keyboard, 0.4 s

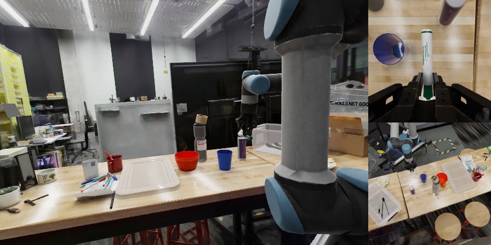R 310 184 885, -2 99 14, 98 -1 20, 16. Camera 382, -1 13 99, 100 6 0

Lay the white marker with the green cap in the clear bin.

> d97 r15 w55 e1 x16
